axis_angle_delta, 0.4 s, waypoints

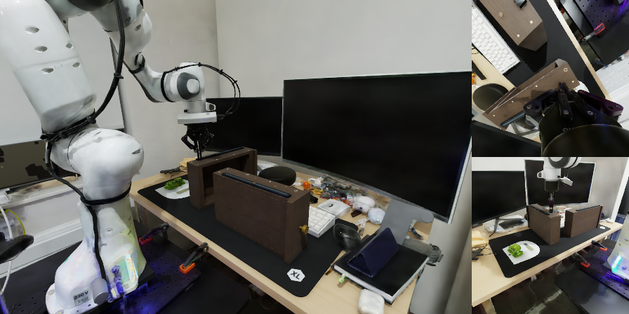R 410 138 219, 1 -1 -100, -76 65 -1, 6. Camera -164 -589 488, 70 65 -29, 67 -74 -3

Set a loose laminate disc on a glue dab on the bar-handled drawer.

position: -2.3 1.5 0.9; rotation: 0.14 0.04 -0.99 3.9; gripper: 0.0
